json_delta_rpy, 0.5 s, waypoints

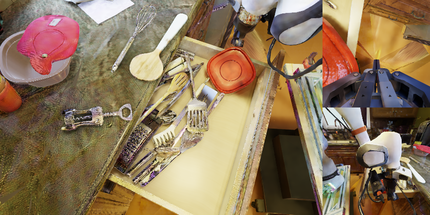R 350 -308 -78, -4 -25 -97, -12 -96 26, 0. Camera 593 288 514, 3 -45 -89, -100 -7 0

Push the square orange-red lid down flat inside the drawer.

{"arm": {"position": {"x": 3.2, "y": 29.8, "z": 1.7}, "rotation": {"roll": 0.1, "pitch": -0.1, "yaw": 0.0}}}
